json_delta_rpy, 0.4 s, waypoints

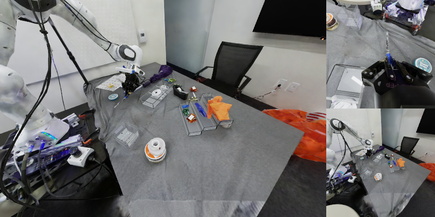R 452 54 85, -58 -31 -76, -47 88 0, 16. Camera 314 -653 535, 39 62 -67, 82 -58 -6

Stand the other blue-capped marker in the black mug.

{"arm": {"position": {"x": 33.0, "y": 45.9, "z": 140.1}, "rotation": {"roll": 3.4, "pitch": -17.4, "yaw": -9.5}, "grip": 0.00}}
